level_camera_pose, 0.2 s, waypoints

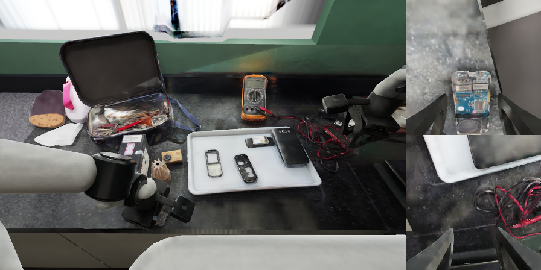R 379 372 349, -8 100 0, 16 1 99, 45. L -123 508 207, 0 100 0, -29 0 -96, 53. Base. Camera 523, 0 72 69, 100 -1 0
R595593337492600500516501599045 L469627302500600500471500404053 B500500500

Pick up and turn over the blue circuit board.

R595593337492600500516501599046 L469628303500600501471501404054
